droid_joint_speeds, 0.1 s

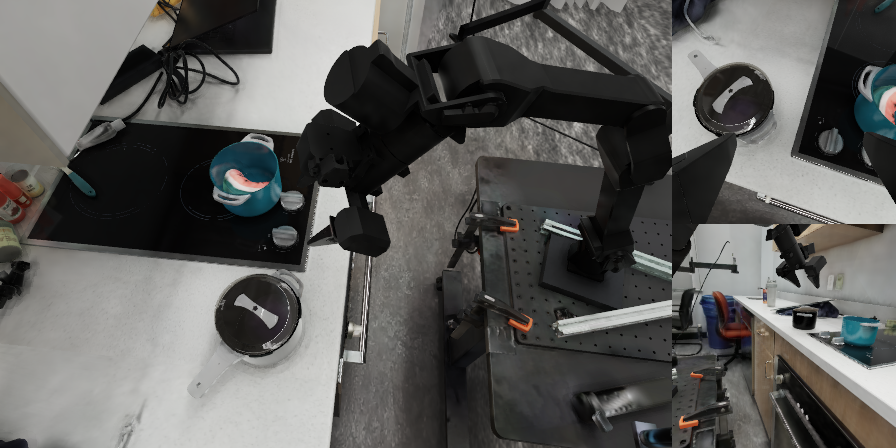R joints 29 114 127 -60 -3 -4, 449 255 186, 57 37 -74, 56 -83 1, 86. Camera 310 500 623, 20 -47 -86, -92 -39 0

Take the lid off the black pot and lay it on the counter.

[0.34, 0.33, 0.11, 0.18, -0.04, -0.06, 0.01]
